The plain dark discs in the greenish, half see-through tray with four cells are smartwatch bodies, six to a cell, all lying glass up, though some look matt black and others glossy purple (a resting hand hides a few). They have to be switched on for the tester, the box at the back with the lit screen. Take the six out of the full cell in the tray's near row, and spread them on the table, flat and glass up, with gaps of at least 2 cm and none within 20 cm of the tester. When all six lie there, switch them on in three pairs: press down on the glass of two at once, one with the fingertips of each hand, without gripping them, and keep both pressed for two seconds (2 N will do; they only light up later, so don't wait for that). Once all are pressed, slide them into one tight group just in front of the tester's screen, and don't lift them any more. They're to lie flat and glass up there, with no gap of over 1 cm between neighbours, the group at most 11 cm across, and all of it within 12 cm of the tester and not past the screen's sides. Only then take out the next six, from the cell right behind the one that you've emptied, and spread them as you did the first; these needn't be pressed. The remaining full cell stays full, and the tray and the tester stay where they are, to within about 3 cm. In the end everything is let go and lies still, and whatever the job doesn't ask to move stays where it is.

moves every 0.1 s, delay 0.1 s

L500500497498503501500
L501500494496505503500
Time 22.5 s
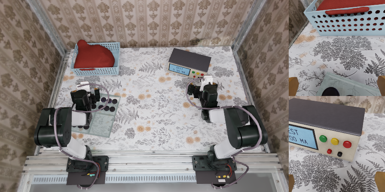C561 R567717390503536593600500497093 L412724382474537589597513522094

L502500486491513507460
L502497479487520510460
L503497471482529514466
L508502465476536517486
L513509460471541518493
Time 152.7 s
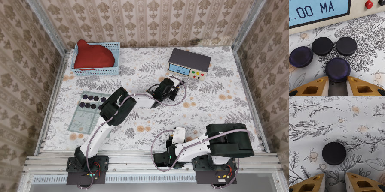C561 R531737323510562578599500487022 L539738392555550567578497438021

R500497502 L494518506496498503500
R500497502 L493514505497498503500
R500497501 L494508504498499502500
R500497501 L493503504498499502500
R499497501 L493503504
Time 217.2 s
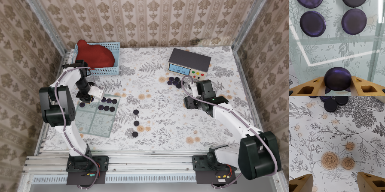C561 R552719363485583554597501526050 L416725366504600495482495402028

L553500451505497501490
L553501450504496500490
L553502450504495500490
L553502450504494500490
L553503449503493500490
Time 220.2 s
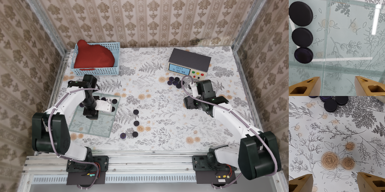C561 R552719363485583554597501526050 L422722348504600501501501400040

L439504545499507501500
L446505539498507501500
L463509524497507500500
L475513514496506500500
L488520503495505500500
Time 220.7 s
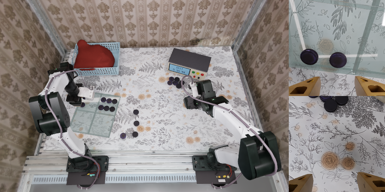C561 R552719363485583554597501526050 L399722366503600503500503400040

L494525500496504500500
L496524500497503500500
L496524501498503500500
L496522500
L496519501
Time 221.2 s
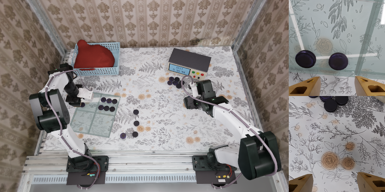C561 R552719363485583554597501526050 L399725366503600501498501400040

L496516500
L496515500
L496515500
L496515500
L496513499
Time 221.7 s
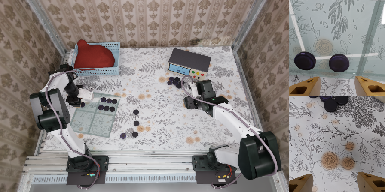C561 R552719363485583554597501526050 L398727366503600501497501400040

L498508500
L499503501
hold
hold
hold
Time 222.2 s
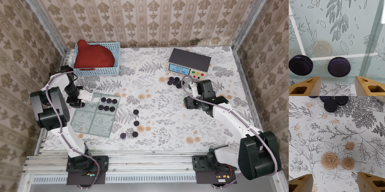C561 R552719363485583554597501526050 L398729366504600500496500400040

hold
L500506498
L500511498
L500515498
L500516500
L499512501
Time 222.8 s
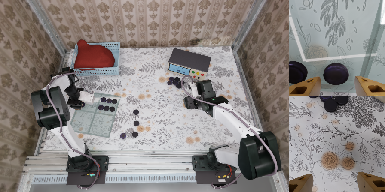C561 R552719363485583554597501526050 L398734365504600498496498400040

L499509503
L499506502501499501478
L499504500500499500478
L500503499499499500489
L500502498499499500490
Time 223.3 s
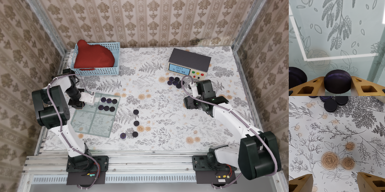C561 R552719363485583554597501526050 L398735366504600500496500400029

L500502498499499500490
L500503498499499500490
L500497498
L500492498
L500482498
L500471498
L500465498
L500461499
L500467498
L500472497
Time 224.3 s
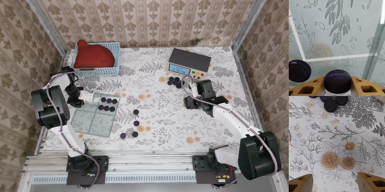C561 R552719363485583554597501526050 L398731366504600498496498400029

L500475497
L500476499
L500476500503499501490
L499479501503500501490
L499487500
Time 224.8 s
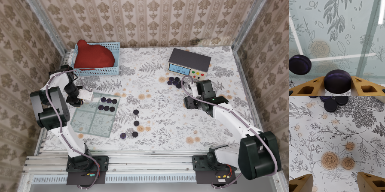C561 R552719363485583554597501526050 L398727366504600498496499400029

L500496499
L500502498
L500502500
L499502501
L499502501
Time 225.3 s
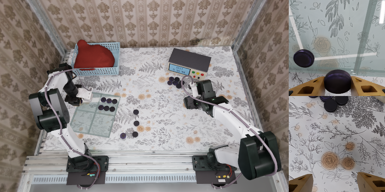C561 R552719363485583554597501526050 L398724366504600499496499400028

L499502501
L499502501
L499502501
L499502501
L499502501
L499502501
L506502498
L512502495
L531502487
L547502478
L567499471
L574496470504498501490
L576497469505496501490
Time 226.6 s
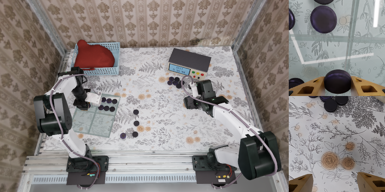C561 R552719363485583554597501526050 L416725356504600495492496400028

L576499468504494501490
L575501468504493500490
L575501467503492500490
L567504470503491500490
L560506473503490500490
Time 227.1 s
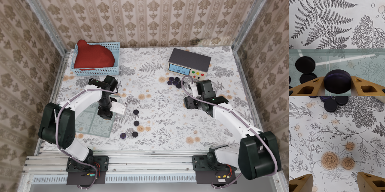C561 R552719363485583554597501526050 L445724344502600496488496401028

L541516482503490499490
L529526489503491499490
L515537496502493500490
L508542499502495500490
L506535501502497499490
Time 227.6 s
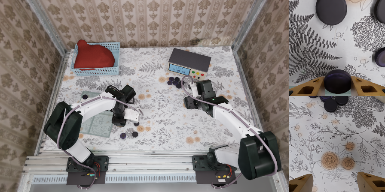C561 R552719363485583554597501526050 L458732336501600496496496400028

L507526502503499498490
L507517503504499498514
L506513502503500499512
L504501500502500499508
L504491499
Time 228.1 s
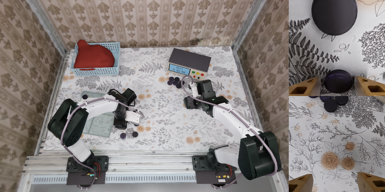C561 R552719363485583554597501526050 L459736337502600498497498400040

L503472500
L501454501
L490455507
L476467510
L453486518498502502500
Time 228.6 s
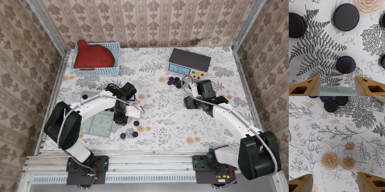C561 R552719363485583554597501526050 L459724341505600502499502400040

L440496528497504503500
L434497537499507502500
L434498542500510501500
L434502543499512501500
L434504542498513501500
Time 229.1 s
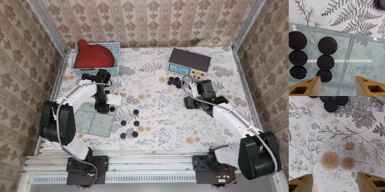C561 R552719363485583554597501526050 L431722358504600502504502400040

L436504542497514501500
L436504541497513501500
L444505535497512501500
L452505528496511501500
L470508515496510500500
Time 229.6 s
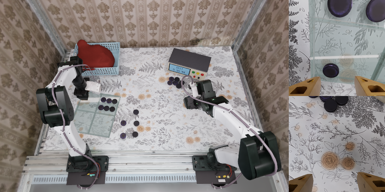C561 R552719363485583554597501526050 L404722377503600503499503400040

L483512507495509500500
L495519497495507500500
L500524496495506499500
L501523496496504500500
L501523496497503500500
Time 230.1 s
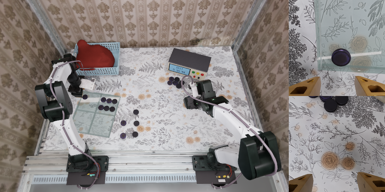C561 R552719363485583554597501526050 L400724380503600501494501400040

L500521497498503500500
L500517499499503500500
L500515500
L500514499
L500514498
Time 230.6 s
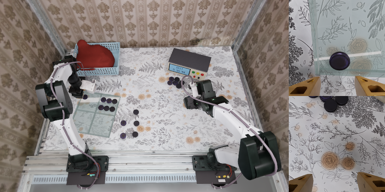C561 R552719363485583554597501526050 L400726380503600500493501400040

L500514498
L500512498
L500508500
L500503501
hold
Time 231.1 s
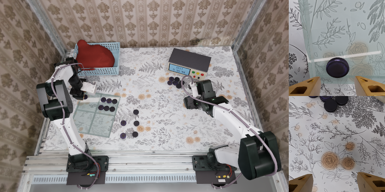C561 R552719363485583554597501526050 L400730379504600499491499400040

hold
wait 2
L500505499
L500511498
L500515498
L500516499
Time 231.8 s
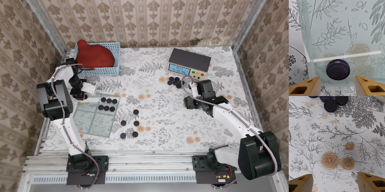C561 R552719363485583554597501526050 L400732378504600498491499400040

L499513502
L499510503
L499505503501500500478
L499503502501500500478
L500503500500500500489
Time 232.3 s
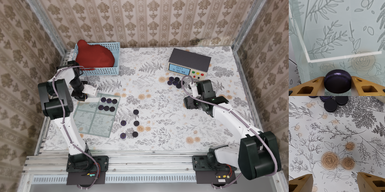C561 R552719363485583554597501526050 L400735379504600499491500400029

L500502499500500500490
L500502499499499500490
L500503499499499500490
L500497499
L500492499
L500481499
L500471499
L500465499
L500462499
L501469496
L501474495
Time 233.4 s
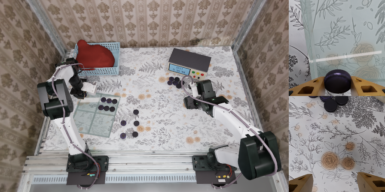C561 R552719363485583554597501526050 L400731380504600499491499400028

L501478495
L500479496
L500479498
L500479498
L500480499
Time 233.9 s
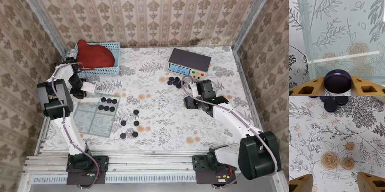C561 R552719363485583554597501526050 L400730379504600497491497400028

L500483499
L500488500
L500495500
hold
L500502500
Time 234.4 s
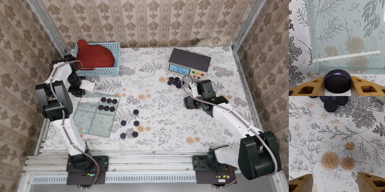C561 R552719363485583554597501526050 L400724379504600498491499400028

L500502500
L500502501
L500502501
L500502500
L500502500
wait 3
L506502498
L512502495
L530502488
L544500483
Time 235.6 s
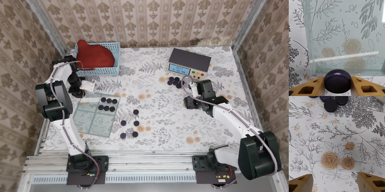C561 R552719363485583554597501526050 L400725377504600496493497400028

L565497480503502500490
L576497479505501500490
L579498477505499500490
L579500476504497500490
L577501476504496500490
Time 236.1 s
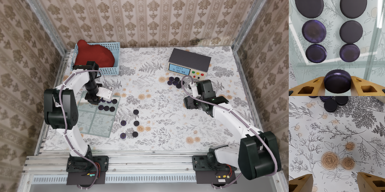C561 R552719363485583554597501526050 L430724364502600496487496401028

L576502475503495500490
L568505477503494499490
L560508480503494499490
L541518487503494499490
L528526493503495499490
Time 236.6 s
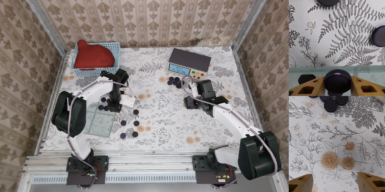C561 R552719363485583554597501526050 L456725354502600497488498401028

L516535498502496499490
L511540502501497499490
L508537504
L508531504
L508522503502501499514
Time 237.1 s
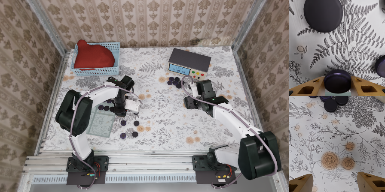C561 R552719363485583554597501526050 L458734353502600498493498400028

L507517503501502499512
L506509501500502500508
L506501500
L503484500
L501466500
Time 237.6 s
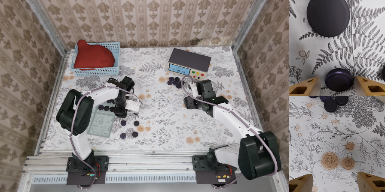C561 R552719363485583554597501526050 L459735354503600499493500400040

L486452499500502500520
L470444497500502500520
L464455494499503501511
L467469493497504501500
L482487492496506502500
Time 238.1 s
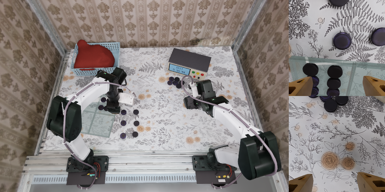C561 R552719363485583554597501526050 L451719355504600503497503400060

L493495493496506502500
L499496496498506501500
L501496499499505500500
L502496500500505500500
L502496501500504500500
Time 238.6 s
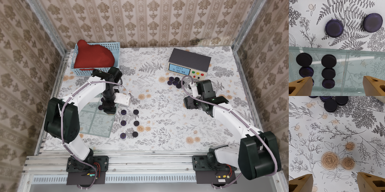C561 R552719363485583554597501526050 L448717353502600499494499400060

L502497500500504500500
hold
hold
hold
hold
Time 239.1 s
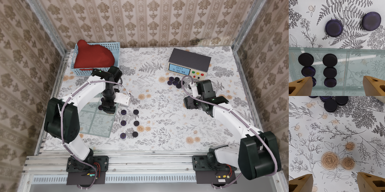C561 R552719363485583554597501526050 L448716354502600499491499400060

hold
hold
hold
hold
hold
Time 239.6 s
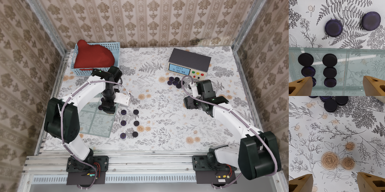C561 R552719363485583554597501526050 L448716354502600499491499400060

hold
hold
hold
hold
hold
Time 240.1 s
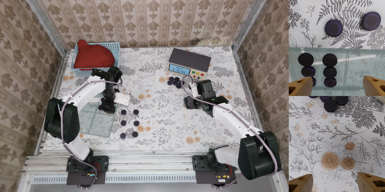C561 R552719363485583554597501526050 L448716354502600499491499400060

hold
hold
hold
hold
hold
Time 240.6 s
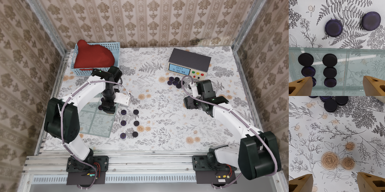C561 R552719363485583554597501526050 L448716354502600499491499400060

done
